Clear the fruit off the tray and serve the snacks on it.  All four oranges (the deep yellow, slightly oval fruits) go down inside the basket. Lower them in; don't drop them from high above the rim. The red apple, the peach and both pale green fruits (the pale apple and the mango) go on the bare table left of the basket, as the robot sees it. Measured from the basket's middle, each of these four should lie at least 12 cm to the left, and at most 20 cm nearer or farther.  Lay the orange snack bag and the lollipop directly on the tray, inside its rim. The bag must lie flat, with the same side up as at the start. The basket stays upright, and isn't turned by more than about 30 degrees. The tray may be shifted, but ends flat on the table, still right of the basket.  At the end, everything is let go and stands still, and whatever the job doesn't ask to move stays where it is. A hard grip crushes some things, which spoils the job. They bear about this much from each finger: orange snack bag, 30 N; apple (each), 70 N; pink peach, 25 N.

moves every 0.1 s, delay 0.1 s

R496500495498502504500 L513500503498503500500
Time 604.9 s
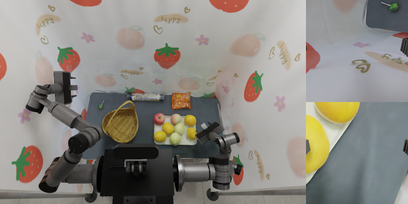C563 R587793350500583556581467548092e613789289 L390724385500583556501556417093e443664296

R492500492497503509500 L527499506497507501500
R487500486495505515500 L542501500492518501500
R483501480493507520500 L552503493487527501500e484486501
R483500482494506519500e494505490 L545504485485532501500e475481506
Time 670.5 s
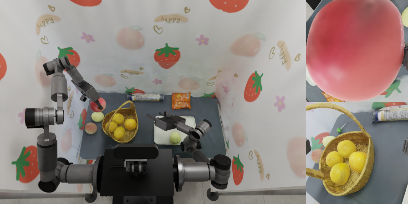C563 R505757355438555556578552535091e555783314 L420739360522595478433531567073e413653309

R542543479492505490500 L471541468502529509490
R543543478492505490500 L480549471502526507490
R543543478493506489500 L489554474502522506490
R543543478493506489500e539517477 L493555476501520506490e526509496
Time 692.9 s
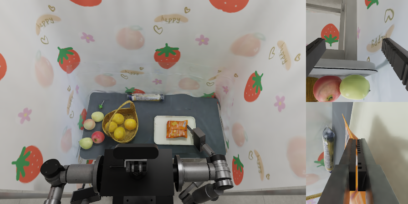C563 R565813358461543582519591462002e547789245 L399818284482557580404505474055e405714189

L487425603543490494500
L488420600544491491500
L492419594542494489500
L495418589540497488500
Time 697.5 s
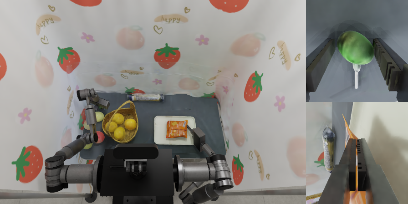C563 R565813358461543582519591462002e547789245 L401823400490598515406486532035e409775325

L500500500500500500488
L500500500500500500488
L500500500500500500494
L500500500500500500494
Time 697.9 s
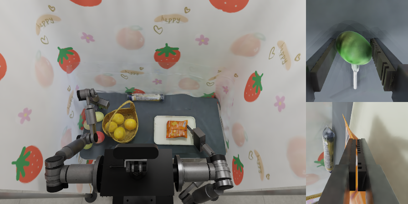C563 R565813358461543582519591462002e547789245 L401823400490598515406486532032e409775325

L500500500500500500494
L500500500500500500504
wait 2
R500500500500500500540 L501488500
R500500500500500500540 L501476499
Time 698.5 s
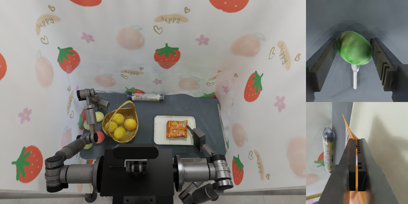C563 R565813358461542582519591462007e547789245 L401822400491598515406486532032e409774326

R500500500500500500540 L501459499
R500500500500500500540 L501448497
R500500500500500500540 L509443499502506499500
R500500500500500500528 L517443500503513498500
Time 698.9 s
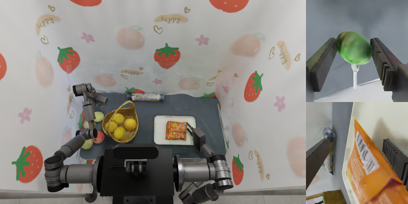C563 R565813358461542582519591462058e547789245 L402804399491598516407486534032e409769331

R500500500500500500514 L528455501506523497500
L536467502509532496500
R510498497 L539477501509534496500
R520497494 L539482501509534496500
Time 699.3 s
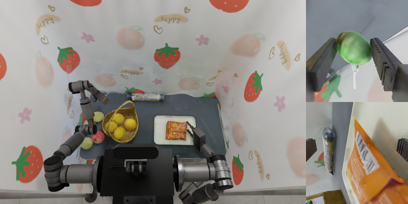C563 R566812358461542582519591462079e548790245 L415786400504596526426485566032e409764334

R517485501 L538483501511533497500
R512472508 L538481501513532497500
R499459516502496499500 L538478500514532498500
R488450522503491499500 L537477499516532500500
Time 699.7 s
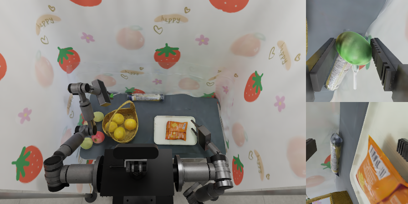C563 R571803360460542582518591462079e557793250 L433778400525590536467473590032e409764334

R473452523507483498500 L536475498518530500500
R461457521510477497500 L536473498519529500500
R457459521510475499500 L535472497521529500500
R457459521510475499500 L534472496521528501500
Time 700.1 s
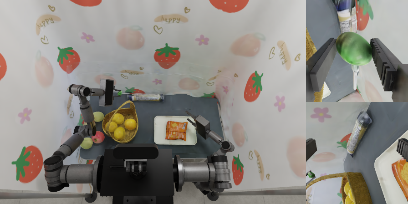C563 R558784369440535572528594479079e570798271 L449766400544578544510447584032e407765333

R457459520510475498500 L532472495522527502500
R457459520510475498500 L532470494524526502500
R458459520509475499500 L530469492525524502500
R458459520510475499500 L529468490526523502500
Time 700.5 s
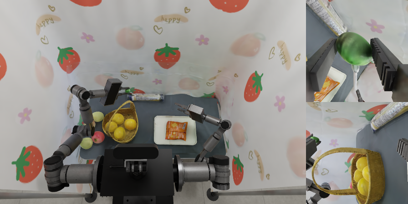C563 R538766378416527548533594504079e577794299 L463753397561563548541423549032e405766333

R457459520510475498500 L525472491524520502500
R457459520509475499500 L521476492521517502500
R456459518510475499500 L514483494514512501500
R455460517510475499500 L508490497508507500500
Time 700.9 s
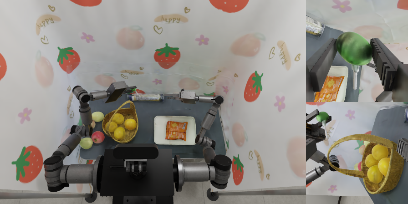C563 R517747387404524512527591533079e576774327 L474741393573548548552415505032e402767333

R454468510508477499494 L504496499504503501500
R453476502507479499494
R465486498505486499488
R478493497503492499488
